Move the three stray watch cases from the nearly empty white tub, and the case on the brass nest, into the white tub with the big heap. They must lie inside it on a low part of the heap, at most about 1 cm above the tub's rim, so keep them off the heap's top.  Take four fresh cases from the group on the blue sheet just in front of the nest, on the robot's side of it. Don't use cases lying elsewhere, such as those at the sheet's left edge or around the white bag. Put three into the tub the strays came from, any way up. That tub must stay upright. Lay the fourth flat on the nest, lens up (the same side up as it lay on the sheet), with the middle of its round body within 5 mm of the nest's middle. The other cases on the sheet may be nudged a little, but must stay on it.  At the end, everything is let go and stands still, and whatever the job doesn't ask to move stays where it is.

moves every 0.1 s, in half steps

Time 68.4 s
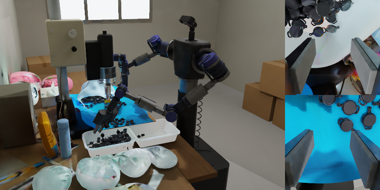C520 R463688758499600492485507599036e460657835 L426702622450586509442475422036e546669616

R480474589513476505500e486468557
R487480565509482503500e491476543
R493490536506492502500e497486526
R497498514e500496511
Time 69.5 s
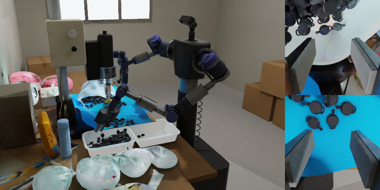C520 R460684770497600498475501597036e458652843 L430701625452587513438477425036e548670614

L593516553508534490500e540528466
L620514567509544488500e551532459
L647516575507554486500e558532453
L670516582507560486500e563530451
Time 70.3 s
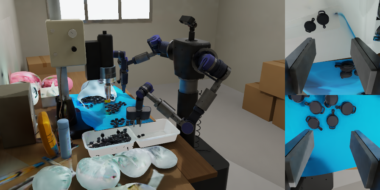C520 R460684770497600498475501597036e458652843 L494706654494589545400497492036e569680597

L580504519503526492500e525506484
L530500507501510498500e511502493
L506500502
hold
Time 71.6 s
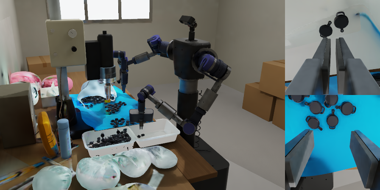C520 R460684770497600498475501597036e458652843 L498713658498591541400499496005e572681598

L489520507496496501500
L490524509496496499500
L488524509496494501500
L488524509496496501500
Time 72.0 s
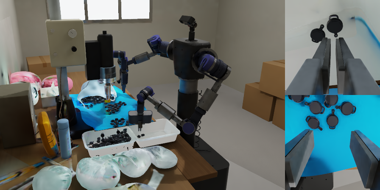C520 R460684770497600498475501597036e458652843 L495718659496592538400499492005e572682600

L492516505
L495516507
L498524510
L500526513
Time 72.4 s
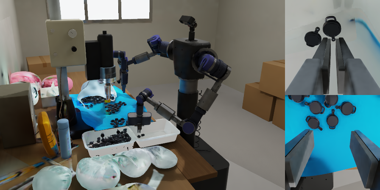C520 R460684770497600498475501597036e458652843 L494722661496593538400499491005e572682601

L500526511
L500526511
L499524508
L499518508
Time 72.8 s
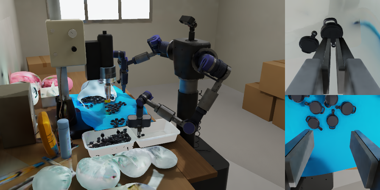C520 R460684770497600498475501597036e458652843 L494727663496593538400499491005e573683602

L501514509
L500512506
L499510502
L503504491
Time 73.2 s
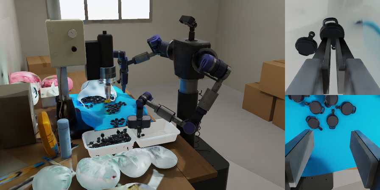C520 R460684770497600498475501597036e458652843 L494729664496592538400499491005e574683602

L506502483
L509502482
L509502482
L505502485
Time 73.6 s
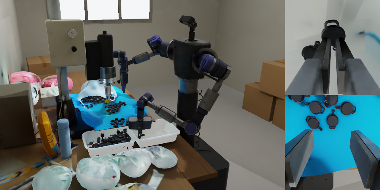C520 R460684770497600498475501597036e458652843 L495730661496592538400499492005e575684601

L502494494
L501484498
L501480492490498498531
L503478486482498498531
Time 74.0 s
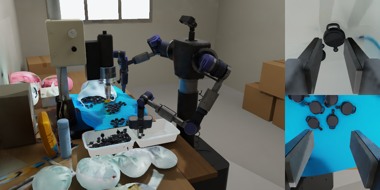C520 R460684770497600498475501597036e458652843 L496727659497594533400500491029e574683600

L499476485481500499514
L500480487483502500500
L500490494492502499500
L498496499
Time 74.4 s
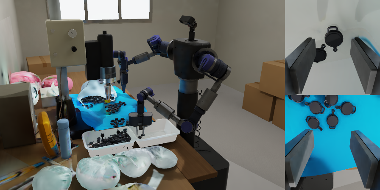C520 R460684770497600498475501597036e458653843 L496724657498597524400500492036e570681601

hold
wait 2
R499520496502500494500e505506504
R495568492505500481500e516518508
R491606495510500474500e524528511
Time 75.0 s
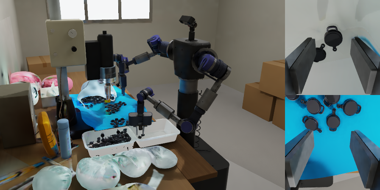C520 R459694769506600501474500597036e459654844 L496724657498597524400500492036e570681601

R495594502510500478500e521524508
R499542504503500491500e509510503
R500508500
R500500500
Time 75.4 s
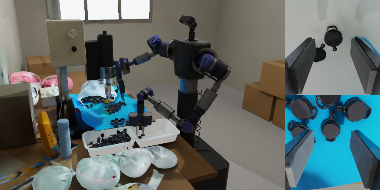C520 R459702769512599504474499597036e462657845 L496724657498597524400500492036e570681601

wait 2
R502504501 L499504502506510500500
R502508501 L498506506513520500500
R502510501 L496508505513520500500
R502510501 L498508506513520500500
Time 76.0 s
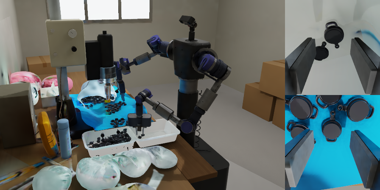C520 R459704769513599504474500597036e462658846 L496725658501595532400500505036e569681599

R502516501 L500516506509512499500
R504520501 L499522508
R506522502 L500524511
R502514501 L500516506
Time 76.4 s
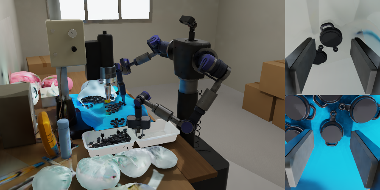C520 R460707769512599503474500596036e463659847 L495728659503594535400500508036e569681599

R502512501 L501512504
R502512501 L501512503
R500510500 L501510503
R500508500 L500508500
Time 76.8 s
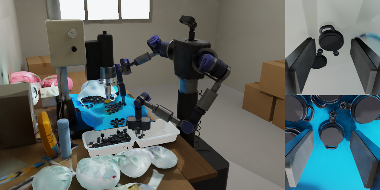C520 R460709769513599503474500596036e464659847 L496731660503594535400500508036e570681599

R500506500500500500478 L500504500500500500478
R500504500500500500478 L500502500500500500478
R500504500500500500490 L503500499498500499490
R500498500500500500490 L506504500498500499490
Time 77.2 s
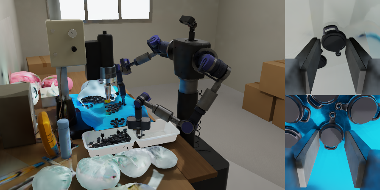C520 R460709770512599504474499597025e464659848 L496731660502594534400499509025e570681599

R500496500500500500490 L502500501500500500490
R500488500 L501490498
R498478499 L499478496
R498484499 L499484496
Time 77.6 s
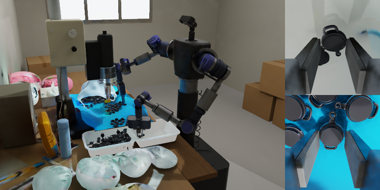C520 R460707770512599504474499597025e463658847 L496729660503594534400500509025e570681599

R500494500 L498484495
L499478491
L500474489
R498498499 L500474489
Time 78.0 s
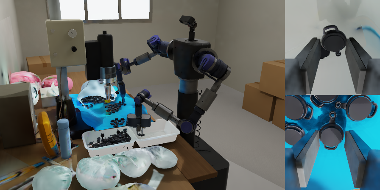C520 R460706770512599504474499597025e463658847 L496724658503594534400500509025e568680598

L498480493
L498480493
L499476491
L498474489
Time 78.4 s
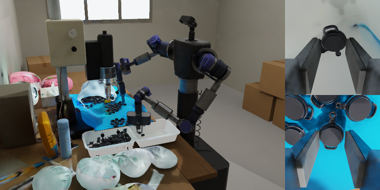C520 R460706770512599504474499597025e463658847 L496719657503594534400500509025e567679597

R500498500 L498474489
L498478493
R498492499 L498478493
R498486499 L500476489
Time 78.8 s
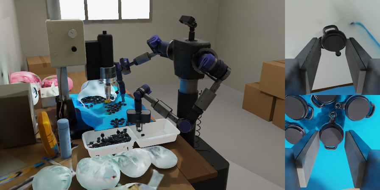C520 R459705770513599504474499597025e463658846 L496714655503594534400500509025e565678597

R498484499 L500474489
R496484499 L499474491
R496484499 L497474490
R498482499 L498474489
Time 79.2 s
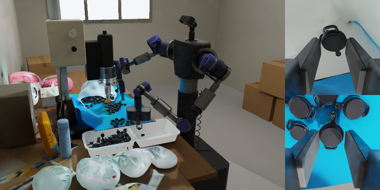C520 R459702770513599504474499597025e462657846 L496710653503594534400500509025e563677596

R498482499 L498474489
R496484499 L498474489
R498490499 L499484496
L500496500
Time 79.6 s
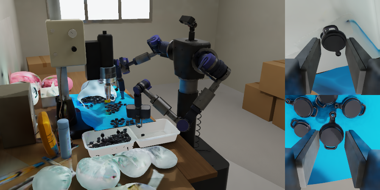C520 R458699770513599504474499597025e461656845 L495705651503594534400500509025e561675595

hold
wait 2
L484502496499496502490e494496498
L440508482496484505490e479488499
L388512463493468508490e460474498
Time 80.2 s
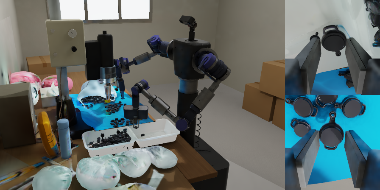C520 R459699770513599504474499597025e461656845 L486706648498594533400498500025e558673594

L349514442490456511490e448464498
L327510420486450514490e439454497
L322502403485450518490e437448496
L333494392484454520490e444448496
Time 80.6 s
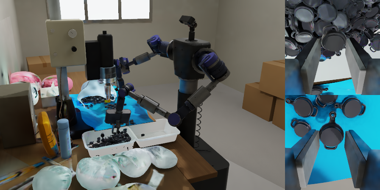C520 R459699770513599504474499597025e461656845 L454708633480596521406487468025e548665594

L356488392485460518490e449452499
L393484410488470515490e462460499
L437486445492482510490e477476498
L476494478497494503490e492492499
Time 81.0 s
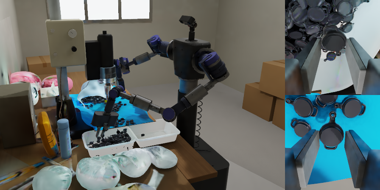C520 R459699770513599504474499597025e461656845 L431706615466594506418474449025e540657594

L495496496
hold
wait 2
R503502491500502500490e501504492
R513506464497508501490e504512472
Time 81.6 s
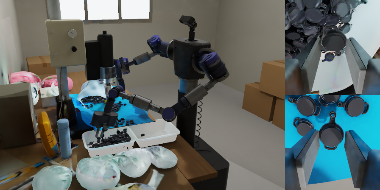C520 R459699769513599504475500597025e461656844 L431706614466594506418474449025e539656594

R525512431495514502490e508522448
R543514401491518501490e513532424
R561512375489522502490e522538404
R575506359487528502490e532538390
